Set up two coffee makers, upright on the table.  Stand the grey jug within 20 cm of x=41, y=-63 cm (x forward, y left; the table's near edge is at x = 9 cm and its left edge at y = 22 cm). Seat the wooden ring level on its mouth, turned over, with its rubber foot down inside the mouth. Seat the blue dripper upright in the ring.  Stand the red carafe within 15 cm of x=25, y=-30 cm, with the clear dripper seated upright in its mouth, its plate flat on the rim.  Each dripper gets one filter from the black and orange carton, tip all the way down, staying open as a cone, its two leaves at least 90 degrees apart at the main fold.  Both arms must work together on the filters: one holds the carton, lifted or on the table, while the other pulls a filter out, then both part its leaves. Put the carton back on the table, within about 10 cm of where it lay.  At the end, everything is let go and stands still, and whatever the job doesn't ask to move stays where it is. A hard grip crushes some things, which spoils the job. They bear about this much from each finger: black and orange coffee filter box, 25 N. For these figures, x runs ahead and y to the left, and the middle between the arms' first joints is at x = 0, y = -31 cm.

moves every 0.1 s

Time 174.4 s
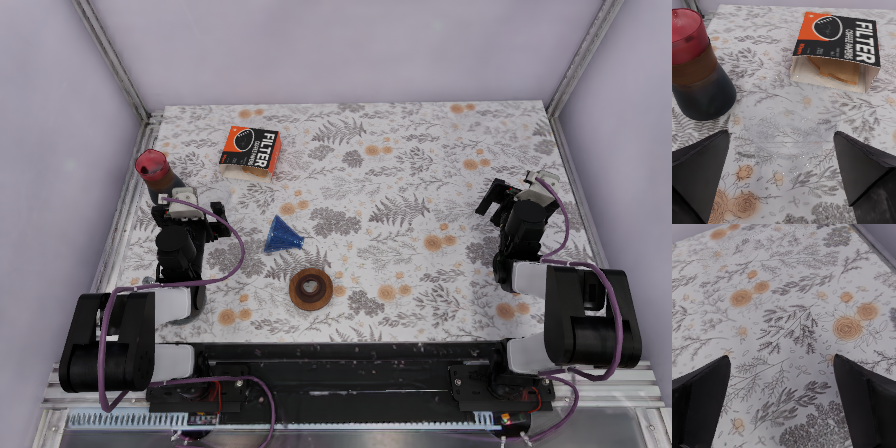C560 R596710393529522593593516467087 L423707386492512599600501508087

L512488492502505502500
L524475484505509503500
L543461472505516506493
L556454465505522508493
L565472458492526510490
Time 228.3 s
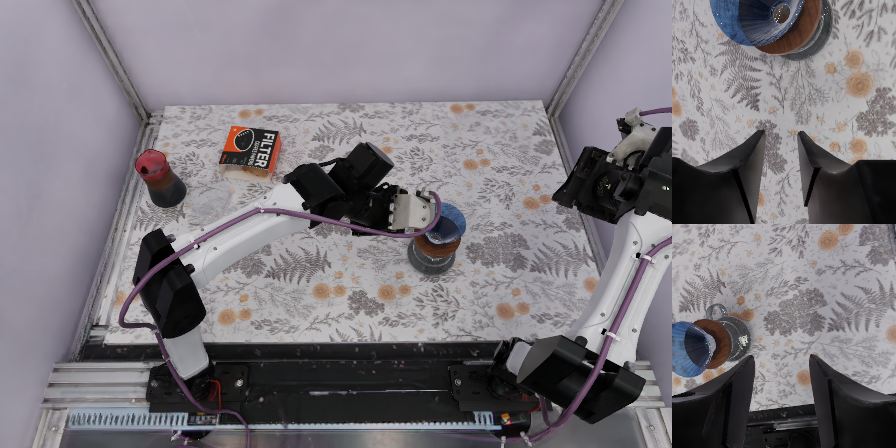C560 R602666362500571570593525475047 L524686362562576518488532406028

L421495540495461495500
L421493540496462495500
L420491540497462494500
L419493538497462494500
L418495537497462495505
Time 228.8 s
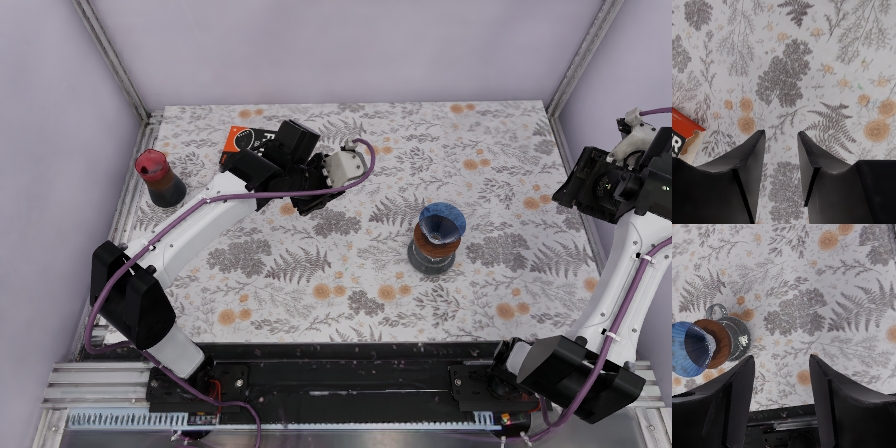C560 R602666362500571570593525475047 L489687380549577541538523410029

L418496536497463495505
L418497535497463495500
L418499533496464495500
L418499531496464494500
L419500532496464494500
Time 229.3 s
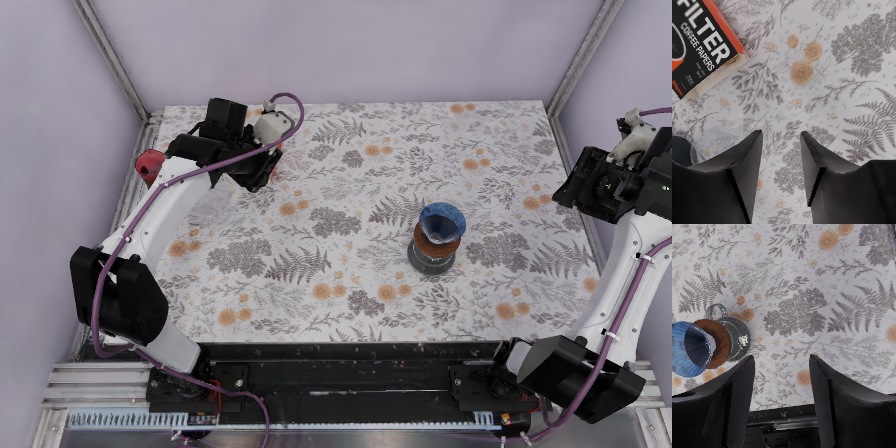C560 R602666362500571570593525475047 L456688395530577555575516436033

L420500534496464494500
L421500536496464494500
L421499536496464494500
L420498535496463494500
L420498534496463494500
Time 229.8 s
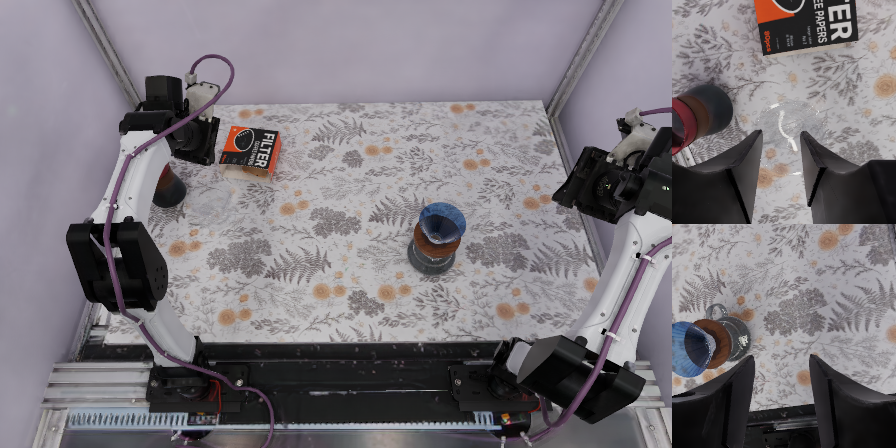C560 R602666362500571570593525475047 L425689410510579560597507475033

L419499532496463494500
L426500527496465494500
L432501523495467495500
L457500511496477496500
L479499501497486498500
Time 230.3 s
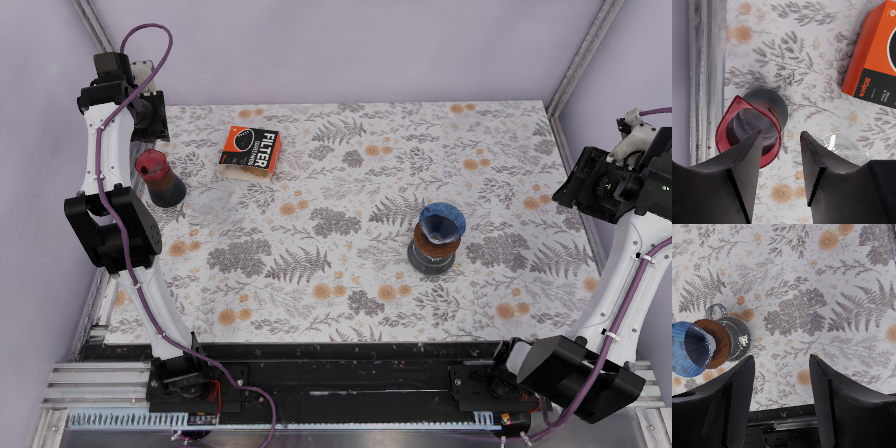C560 R602666362500571570593525475047 L398690423492581558599501512033

L495499491497493499500
L501495493499496500500
L501494496500497500500
L501493497
L501493497
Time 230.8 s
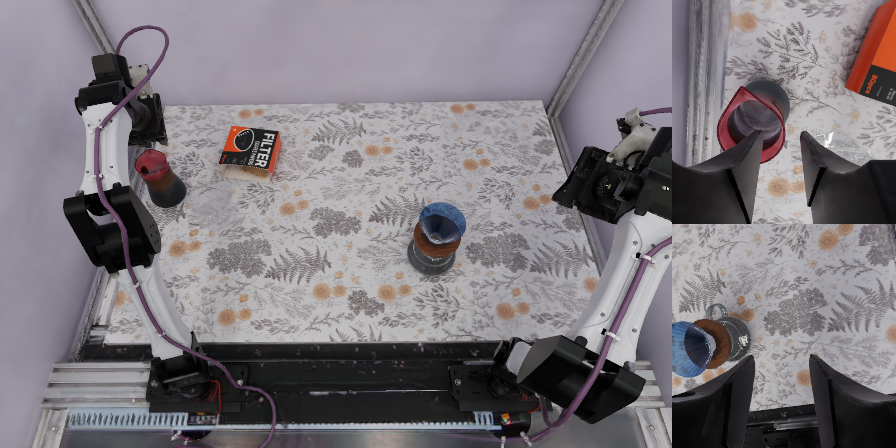C560 R602666362500571570593525475047 L397691421492583556599499516033

L501493498
L500492499
L500492499
L500492499
L499492500
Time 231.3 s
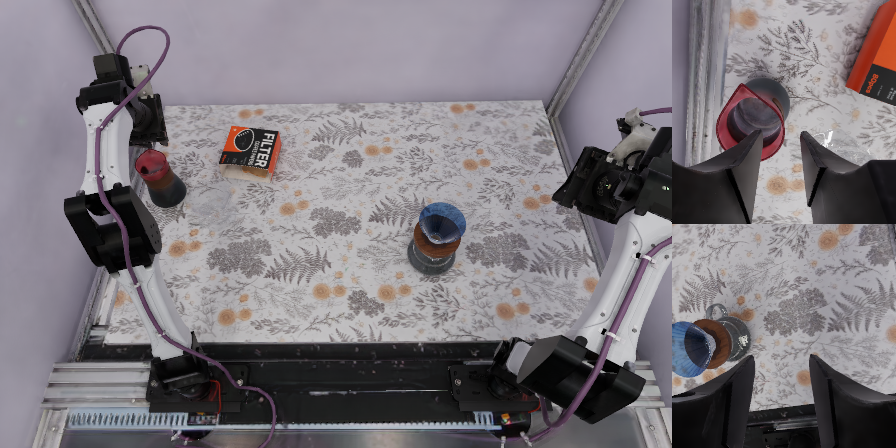C560 R602666362500571570593525475047 L398691421491583555599500517033

L500493500
L500496500
hold
hold
hold
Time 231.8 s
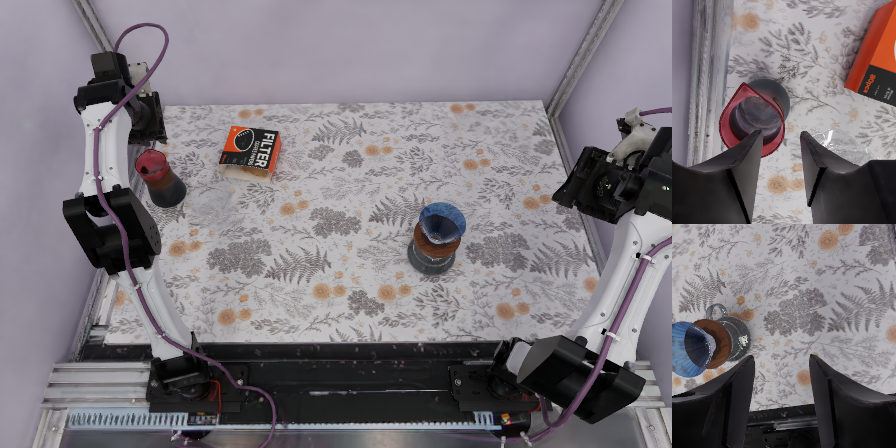C560 R602666362500571570593525475047 L398689420490582556599500517033

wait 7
L501515500
L502526500
L502530499
L502527502
L501519505
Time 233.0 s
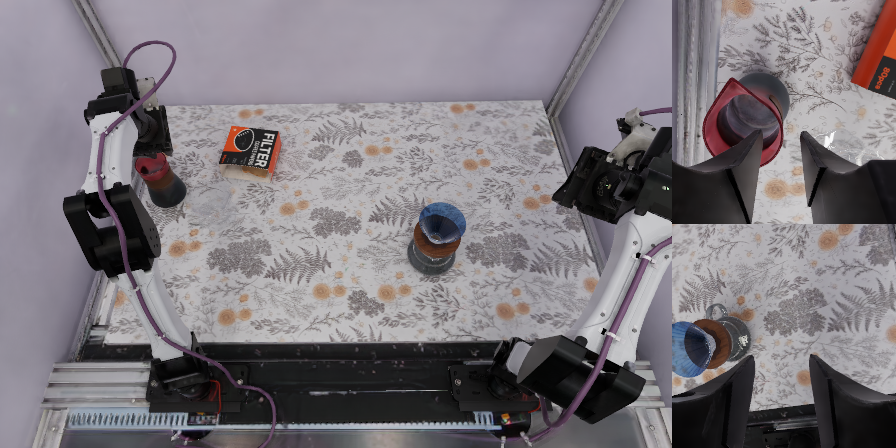C560 R602666362500571570593525475047 L398699419491584554599500517033

L500515505503500501500
L500512504503500501500
L500507504503500501500
L500506503
L500506502
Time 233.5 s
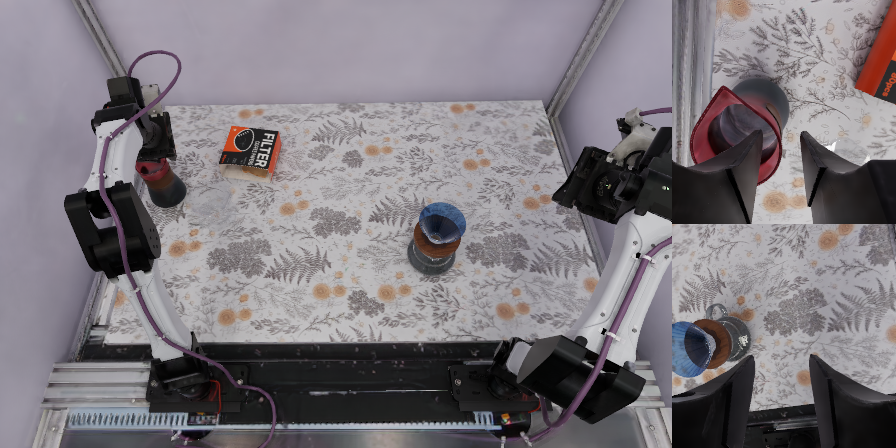C560 R602666362500571570593525475047 L398704420491583555599500516033

L500507501
L500509500
L500510500
L500508500
L500505500
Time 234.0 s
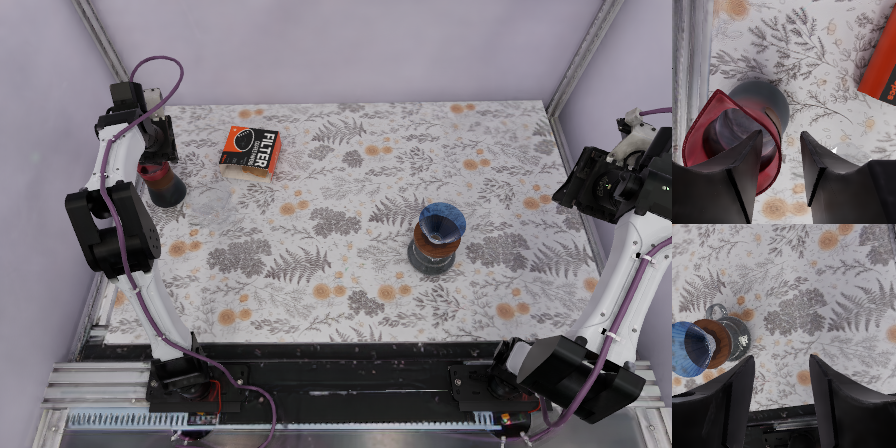C560 R602666362500571570593525475047 L398706420491582556599500516033

L500503500
L500502500
L500503499
L501502498
hold
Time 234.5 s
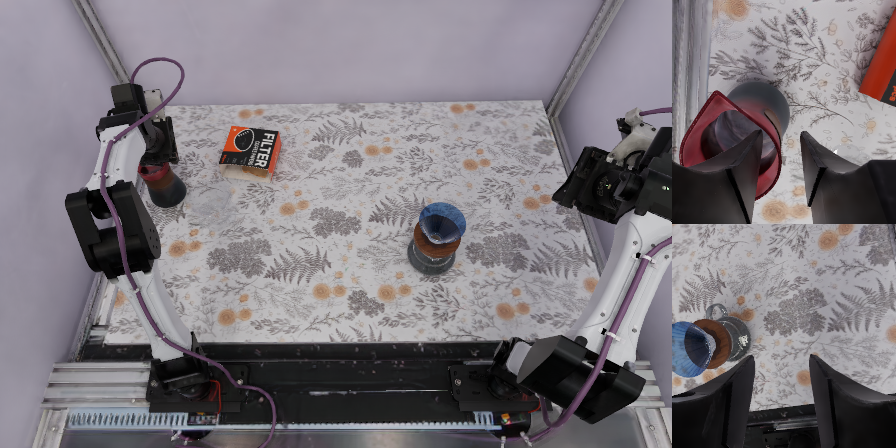C560 R602666362500571570593525475047 L398707420491582556599500516033

hold
hold
hold
hold
hold
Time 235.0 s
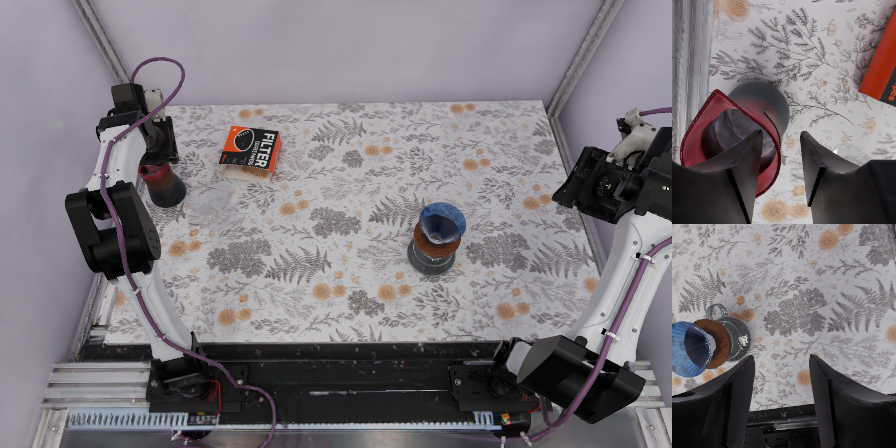C560 R602666362500571570593525475047 L399707420490582557599500516033

L500501500500500500468
L500501500500500500468
L500501500500500500480
L502505498498500498495
L502504499498500499495
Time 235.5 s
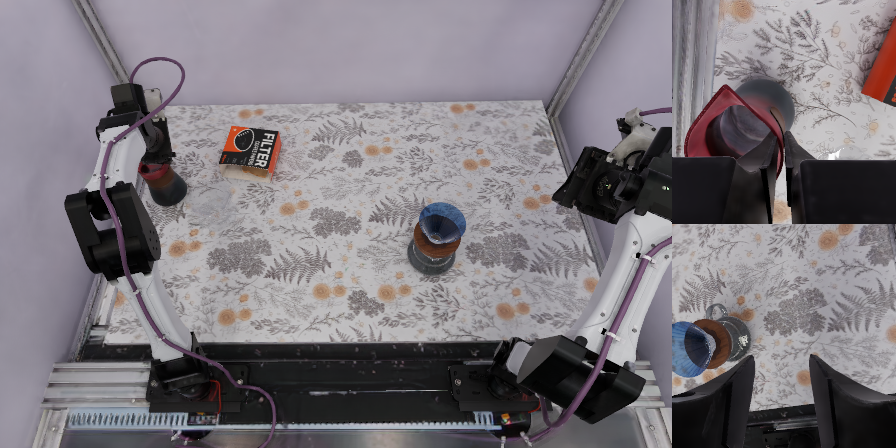C560 R602666362500571570593525475047 L398706420489581557598502517006

L502503500499500499495
L502503500
L502502500
L502486500
L502469499
L504447499499501499495
L505431500
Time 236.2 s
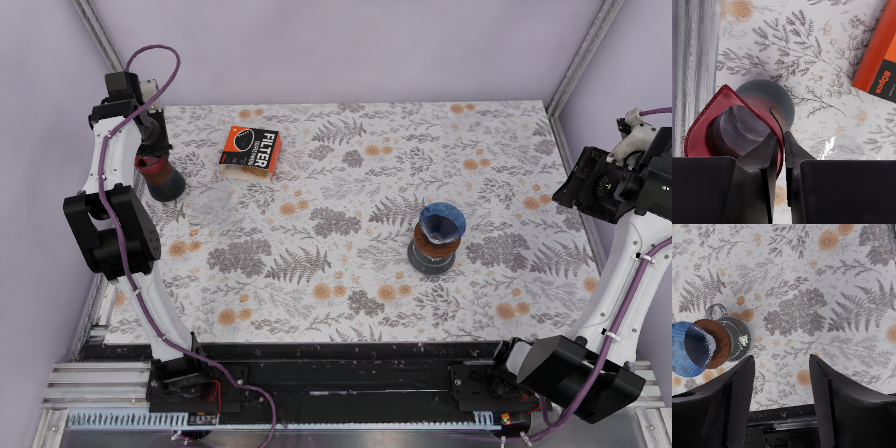C560 R602666362500571570593525475047 L399696420490582557599500517006

L509428495500503500495
L514434488497504500495
L526449476494508500495
L536461468493510500495
L542482462491512500495
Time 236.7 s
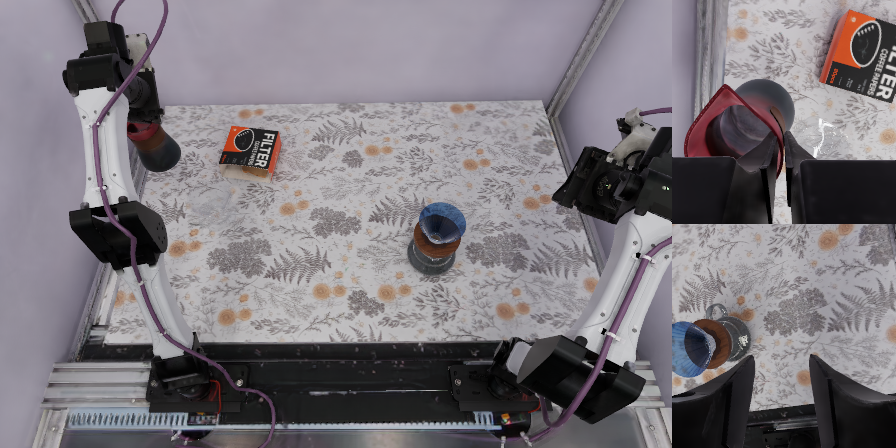C560 R602666362500571570593525475047 L407670417494580560599500511006

L543491463493514500495
L539489466498514501495
L525484474502510502495
L524481479505510502495
L526484483506510502495
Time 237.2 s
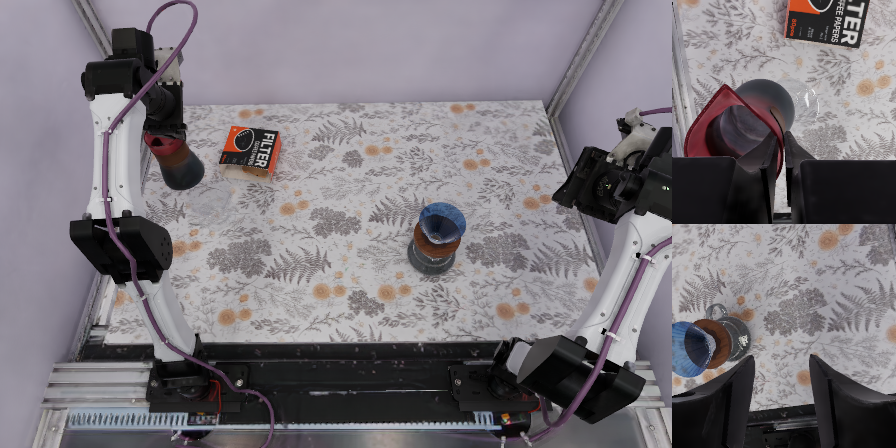C560 R602666362500571570593525475047 L421669406503585553600498498006

L532492480505512502495
L526491487506510502495
L527488489507511502495
L527486490508511502495
L532490486507512502495
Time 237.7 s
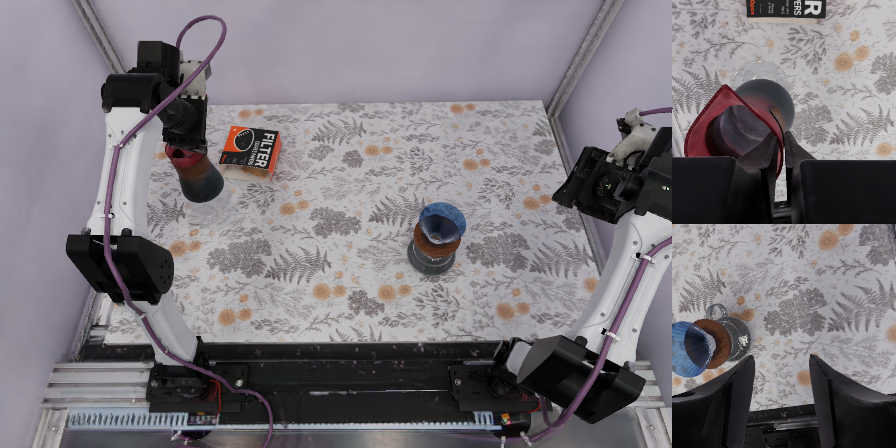C560 R602666362500571570593525475047 L435670397510585551599498484006

L525490488507510502495
L525490488507510501495
L526490488507509501495
L532492485507511501495
L527492489506509501495
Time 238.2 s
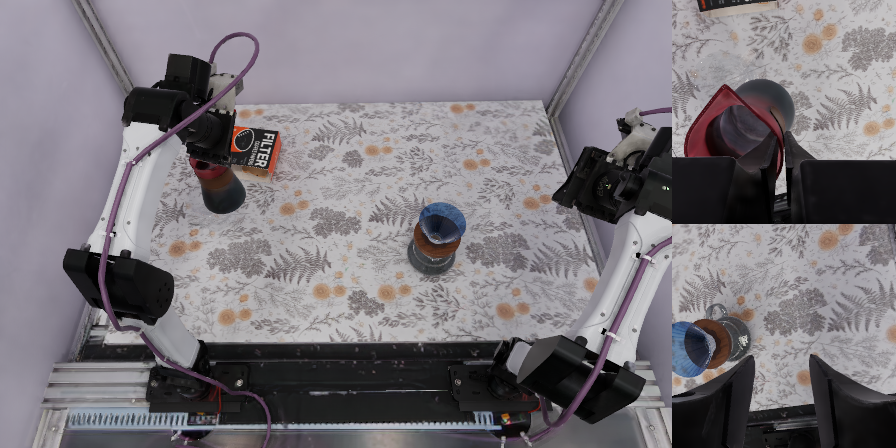C560 R602666362500571570593525475047 L448670388518585549595498469006

L526491489507508501495
L525491489506508501495
L532494485506509500495
L526493489505507500495
L525493488505507500495
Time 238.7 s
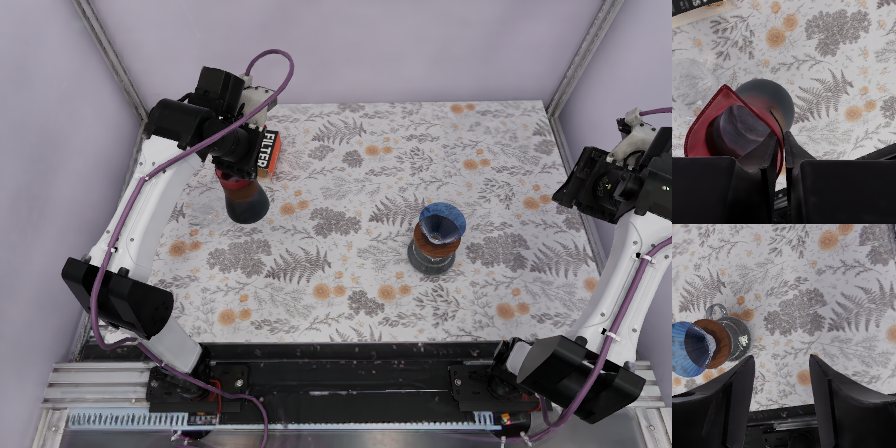C560 R602666362500571570593525475047 L460669381524585547590498457006

L526493488505507500495
L532494484505508500495
L526495487505507500495
L525494487505506499495
L525494488505505499495
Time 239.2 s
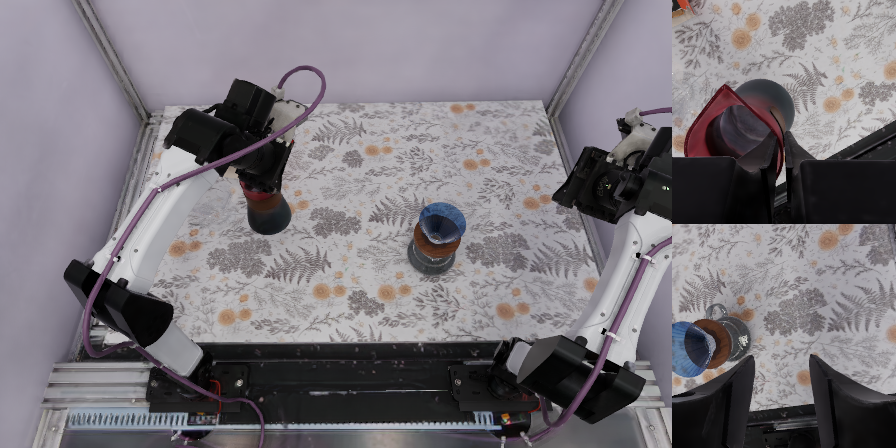C560 R602666362500571570593525475047 L473669373530585543584498446006

L531494485505507499495
L526494489505506499495
L526495489505506499495
L527495490505506499495
L533496487506507499495
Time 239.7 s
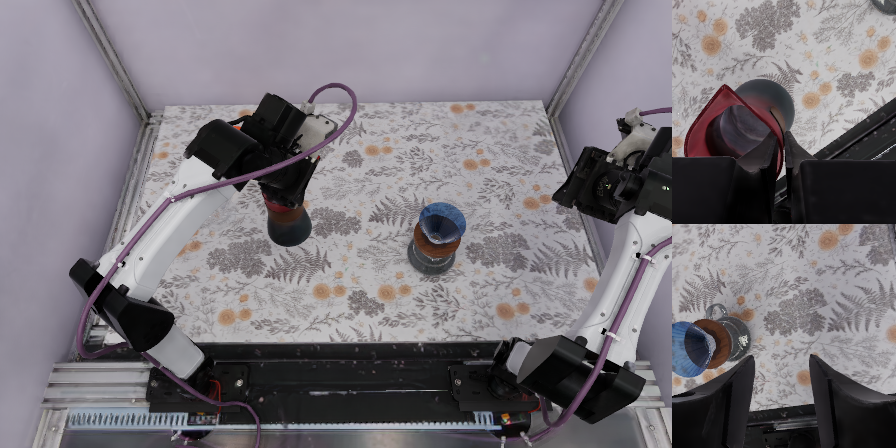C560 R602666362500571570593525475047 L485669365536585539577498436006

L529496490505506499495
L528502493505505499495
L527510496505504499495
L533516494505506499495
L527515497505505499495
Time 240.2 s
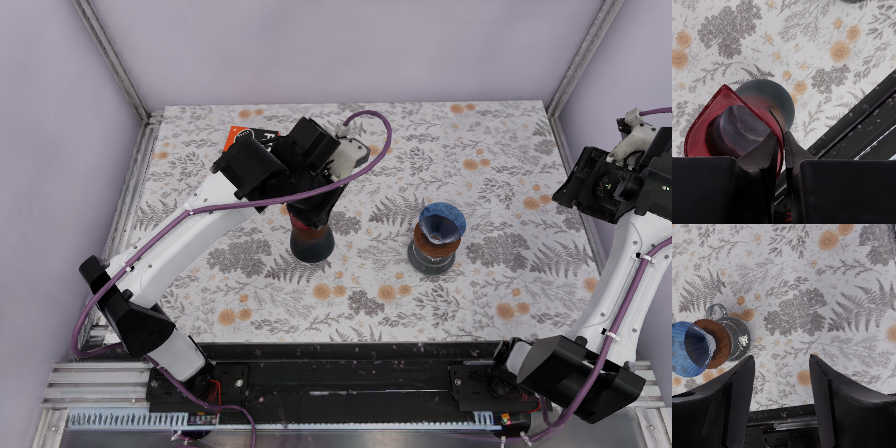C560 R602666362500571570593525475047 L496672356540585534568498427006

L522520501505503498495
L518527507506501498495
L518537505505501498495
L516523505506501497495
L515519508508500494495
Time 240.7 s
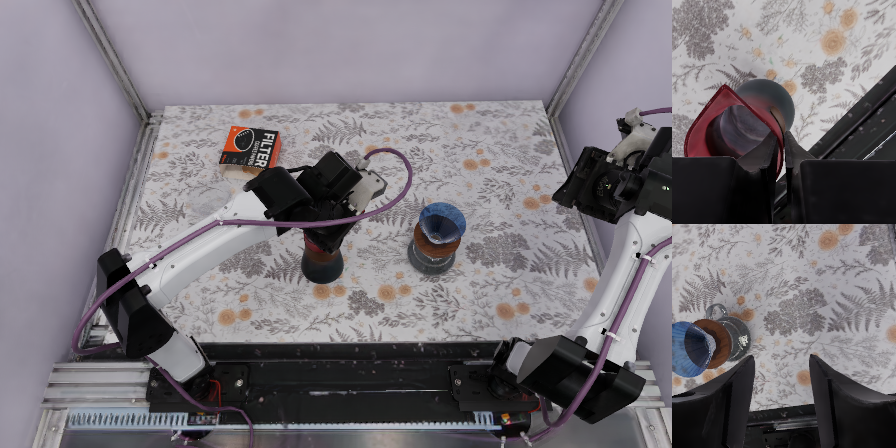C560 R602666362500571570593525475047 L501687352538587530564498423006

L514519512509500493495
L512527511508500494495
L511521510507500495495
L512517511508499495495
L512513512508499494495
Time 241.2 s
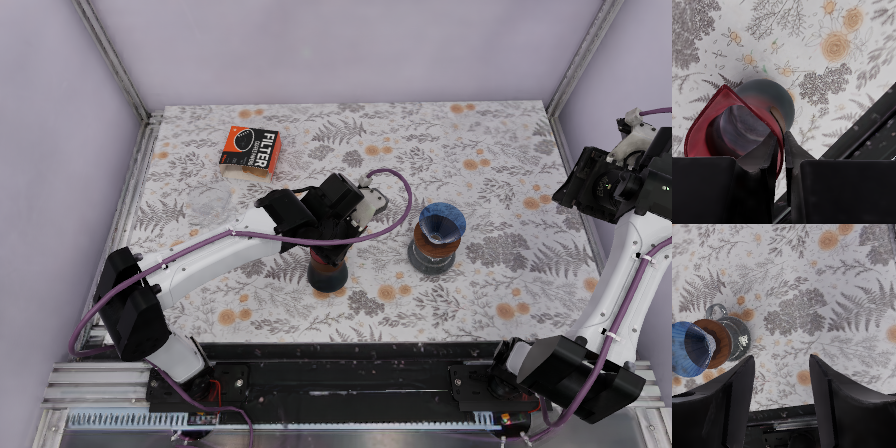C560 R602666362500571570593525475047 L502699351540586530563498422006

L510513512507499495495
L507511512507499495495
L507507512507499496495
L507503512506499496495
L506501511506499496495
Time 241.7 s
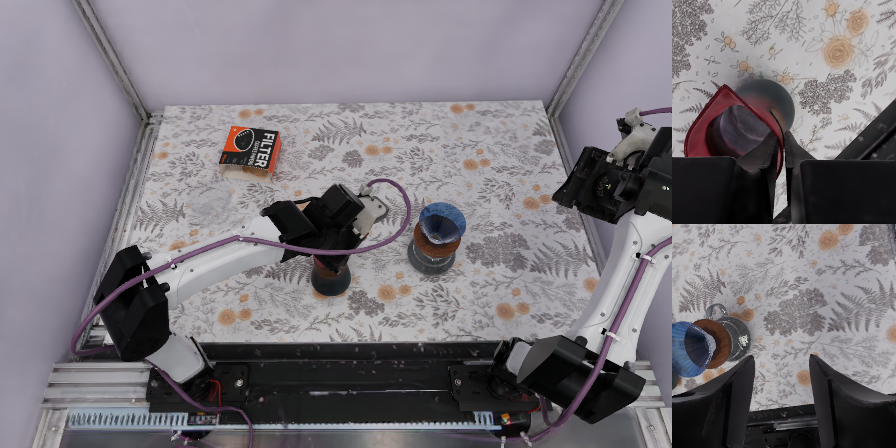C560 R602666362500571570593525475047 L503705352542585531563498422006

L506503511506499497495
L504506510505499498495
L503507509505499498495
L503507509505499498495
L503506509505499498495
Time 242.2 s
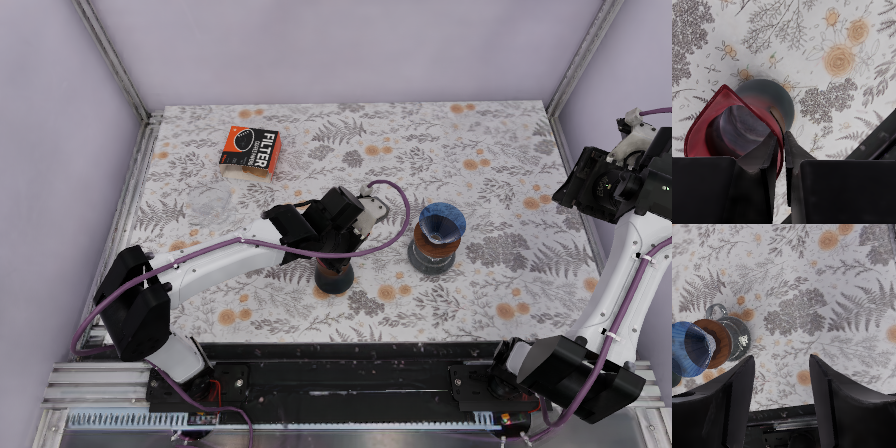C560 R602666362500571570593525475047 L505706353544583533563498422006

L501506507503499499495
L499506505
L498506504
L498506504
L498506504
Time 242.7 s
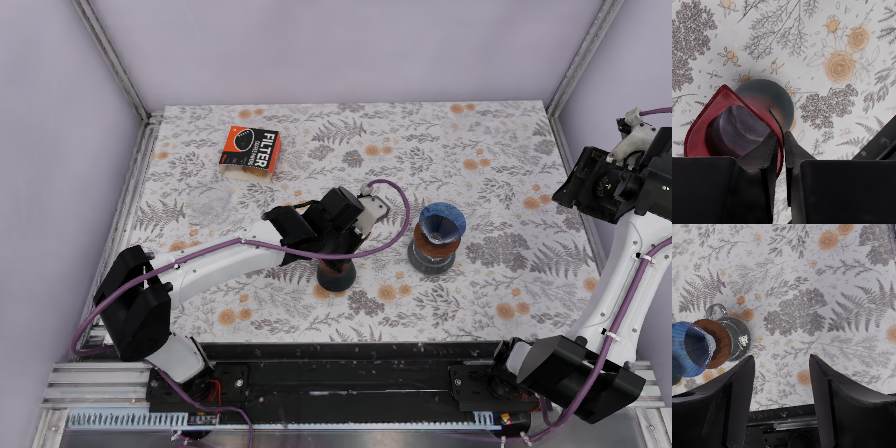C560 R602666362500571570593525475047 L505706354545582535563498423006

L498505503
L497505502
L496505501
L497505500
L497505499
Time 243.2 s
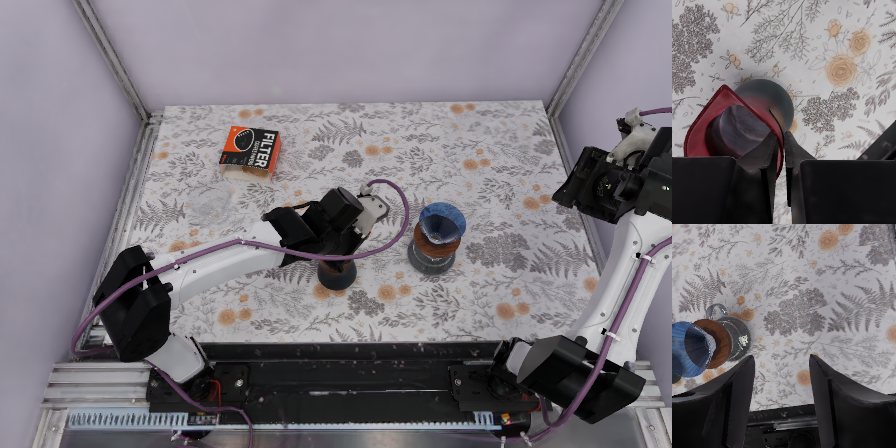C560 R602666362500571570593525475047 L505706354545581536564499423006

L498505499
L497505499
L498505498
L498505498
L498505498
L497505499
L497505498499500502525
L497504498499500502525
L498503498499500502522
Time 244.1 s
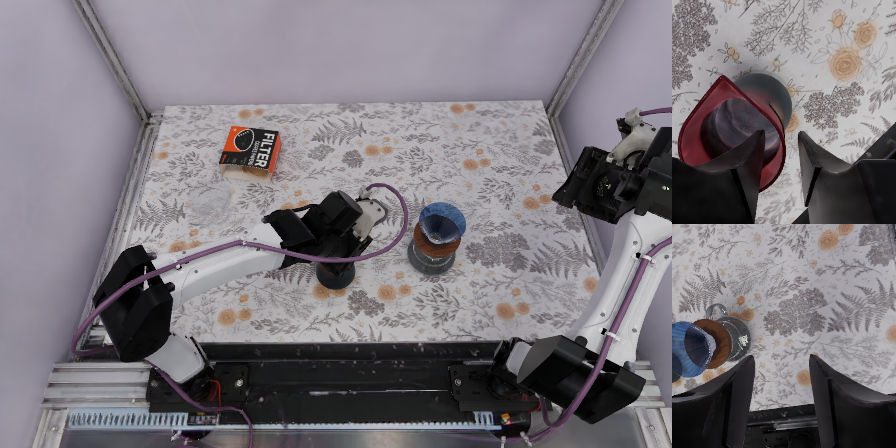C560 R602666362500571570593525475047 L504708354544583535564499423029

L502496502
L504493503
L504493503
L504493503
L504477503
L503462503
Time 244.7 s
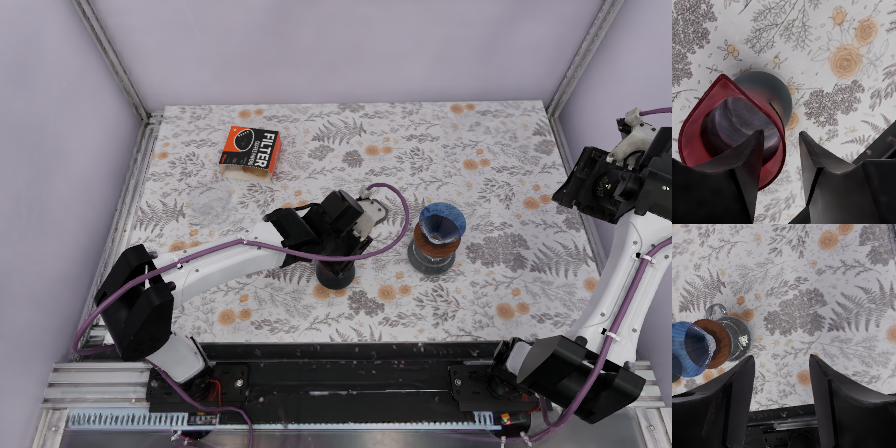C560 R602666362500571570593525475047 L504707354543583535564499423030

L501446503
L497441501501499499500
L469461506498488498500
L444482513496478495500
L420501520495469493500
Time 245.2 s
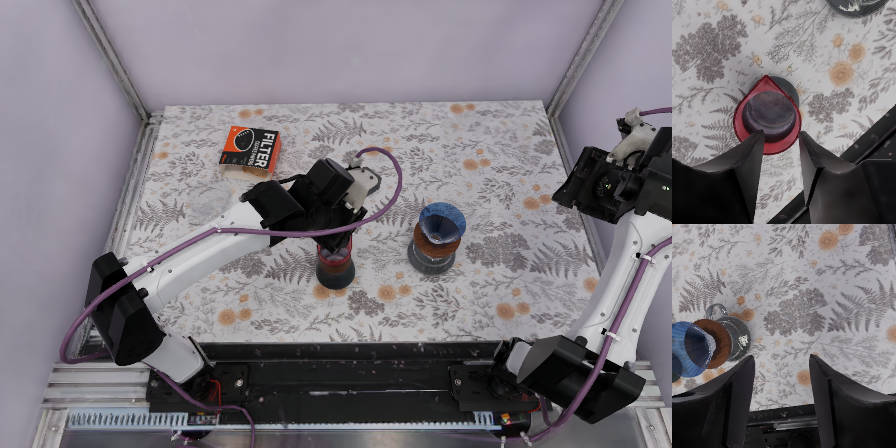C560 R602666362500571570593525475047 L498691359543581541572497431030

L414508522495465491500
L421509522496465488500
L428509524497466486500
L430509526498466485500
L432508527499466485500
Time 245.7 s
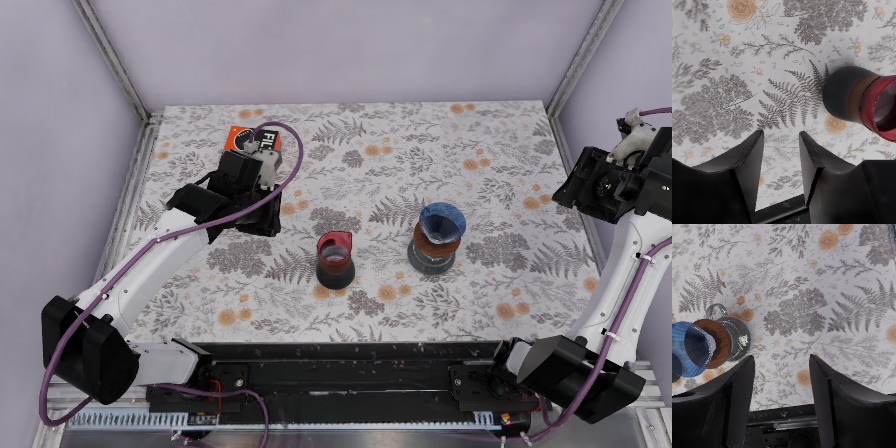C560 R602666362500571570593525475047 L463695369526581553595486474030

L433507528500467485500
L434508528501467485500
L433508528501468485500
L433509528501468486500
L433511530500468486500
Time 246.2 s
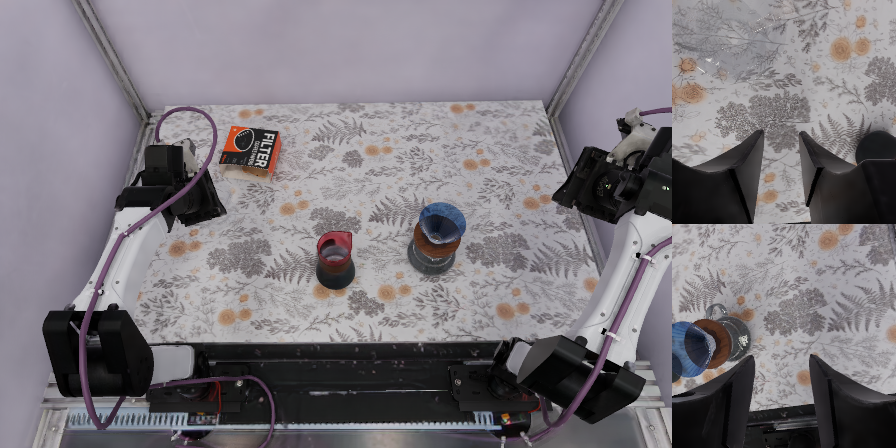C560 R602666362500571570593525475047 L432699378510579560594472521030

L434513531500468486500
L436509532501469486500
L437500535504469488500
L459492529506479492500
L480490521507489495500
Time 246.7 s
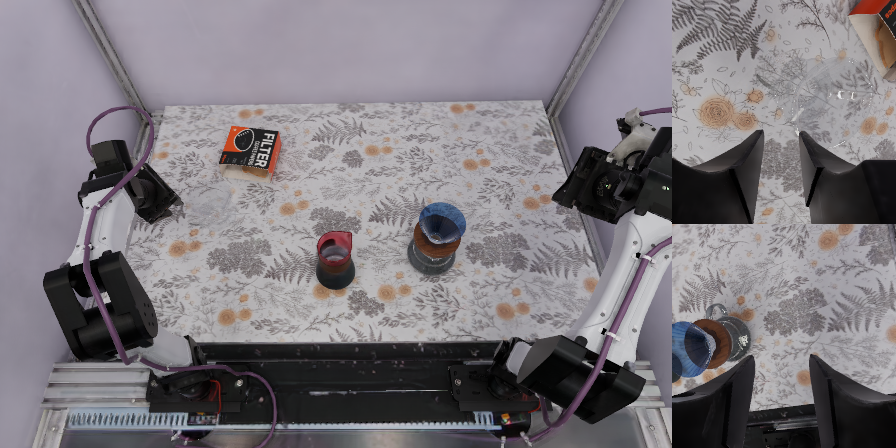C560 R602666362500571570593525475047 L408705386497582557574463557030

L497490512506496497500
L502491509506499499500
L502491509506500499500
L501491509505500500500
L502492507505501500500
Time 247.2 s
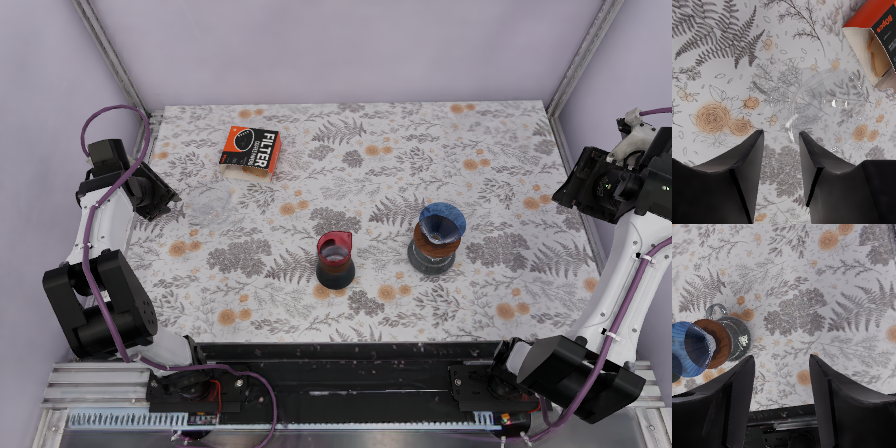C560 R602666362500571570593525475047 L407704388497580559572461557030

L501494505503501500500
L502495503
L501496501
L501497500
L500497500
L500497500
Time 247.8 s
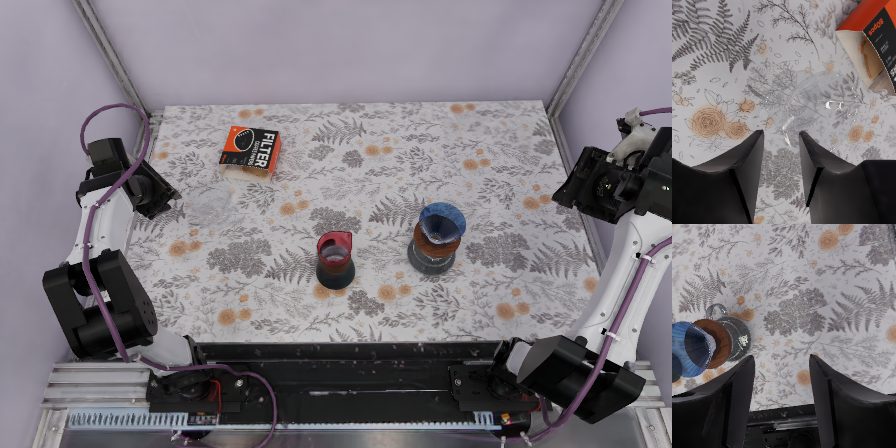C560 R602666362500571570593525475047 L407703389498579561572459556030

L500497500
hold
hold
hold
hold
